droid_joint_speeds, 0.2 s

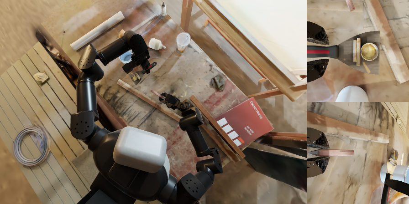R joints -25 -27 58 -103 -6 33 42, 325 108 54, 0 76 -65, 100 1 0, 15. L joints -74 45 -77 -70 -62 -87 -41, 424 297 114, -9 2 -100, 39 92 -1, 30. Camera 251 -31 1166, 1 15 -99, 54 -84 -12

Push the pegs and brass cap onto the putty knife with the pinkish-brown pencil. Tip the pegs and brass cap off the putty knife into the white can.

[-0.01, -0.05, -0.03, 0.08, -0.02, -0.11, 0.05, 1.00, -0.10, -0.02, -0.02, -0.09, -0.41, -0.14, 0.42, 1.00]
